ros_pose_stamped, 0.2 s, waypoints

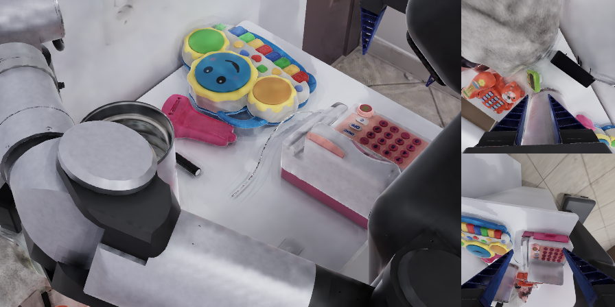R 280 -273 116, 6 26 -96, -98 -14 -10, 103. L 481 223 104, -3 5 -100, 81 -58 -5, 44. Camera -75 510 877, 43 -49 -76, -75 -66 0
right_pose: {position: {x: 0.2799, y: -0.2732, z: 0.1159}, orientation: {x: -0.753, y: 0.644, z: 0.063, w: 0.121}}
right_gripper: {position: 0.1034}
left_pose: {position: {x: 0.4814, y: 0.2227, z: 0.1045}, orientation: {x: -0.889, y: -0.456, z: -0.001, w: 0.029}}
left_gripper: {position: 0.0436}

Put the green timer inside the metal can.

right_pose: {position: {x: 0.2687, y: -0.2717, z: 0.1123}, orientation: {x: -0.720, y: 0.681, z: 0.089, w: 0.097}}
left_pose: {position: {x: 0.4821, y: 0.2241, z: 0.1044}, orientation: {x: -0.889, y: -0.457, z: -0.003, w: 0.030}}
left_gripper: {position: 0.0423}
